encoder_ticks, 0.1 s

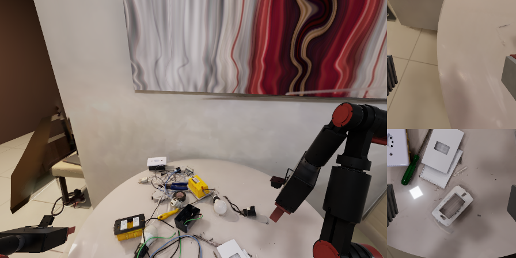R joints 165 -101 -76 -85 -12 149 -55, 480 -242 293, 16 20 -97, 77 -64 0, 70. L joints -91 -81 96 -132 -3 83 -11, 541 448 131, 76 -1 -65, -1 -100 1, 70. Torso joints 554. Base. Head 0 23. Camera 94 -2 690, 92 0 -39, 0 -100 0
3930,899,1184,1076,1913,3748,1419,70,1018,1131,3138,542,2017,2991,1928,70,554,0,0,2048,2048,2305

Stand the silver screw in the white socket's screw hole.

3930,899,1184,1076,1913,3748,1419,70,1018,1131,3138,542,2017,2991,1928,70,554,10,-2,2053,2048,2305
